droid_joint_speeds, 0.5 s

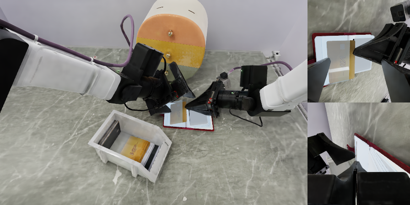R joints 1 120 51 27 -54 47, 394 -144 32, 43 82 -39, -6 -40 -91, 0. L joints -41 123 78 9 9 -58, 385 -105 58, 50 -64 -59, -1 -68 73, 91. Camera -14 -20 501, 66 -1 -75, 1 -100 3

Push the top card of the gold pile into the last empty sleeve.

[0.03, 0.02, 0.04, -0.01, 0.01, 0.01, 1.00, 0.00, 0.00, 0.00, 0.00, 0.00, 0.00, 0.00]
